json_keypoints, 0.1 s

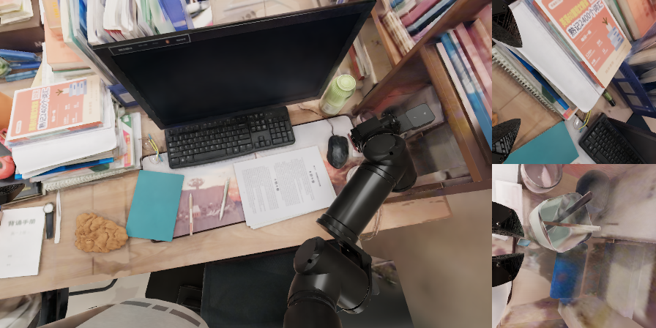R 554 -505 65, 18 -49 -85, -88 -47 9, 21. L 267 445 234, 50 -22 -83, -38 -92 2, 92. Camera 250 -125 780, 25 4 -97, 18 -98 1
{"right": {"points": [532.7, -446.3, 167.5, 572.4, -495.8, 63.5, 536.2, -515.1, 67.1]}, "left": {"points": [206.0, 472.1, 334.2, 244.9, 393.3, 235.0, 288.1, 497.1, 233.1]}}

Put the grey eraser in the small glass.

{"right": {"points": [534.7, -446.5, 162.9, 573.8, -497.8, 59.8, 537.6, -515.3, 62.6]}}
